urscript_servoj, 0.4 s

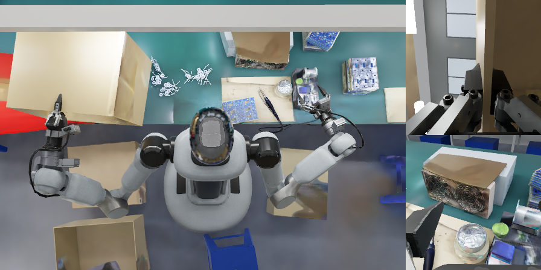R joints -92 72 104 117 24 -30 -81, 296 -449 224, 89 37 -26, 39 -92 0, 98. L joints 107 -55 -150 -116 -36 -24 71, 172 523 542, 99 -10 7, 7 -6 -100, 5. Camera -121 24 1600, 15 0 -99, 0 -100 0
servoj([-1.6100, 1.2609, 1.8119, 2.0492, 0.4197, -0.5216, -1.4083]) # right
rq_move(0) # right
servoj([1.8718, -0.9548, -2.6147, -2.0297, -0.6219, -0.4205, 1.2462]) # left
rq_move(243) # left

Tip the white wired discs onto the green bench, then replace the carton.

servoj([2.0523, -1.0229, -2.7551, -1.9120, -0.6733, -0.4556, 1.2828]) # left
rq_move(255) # left
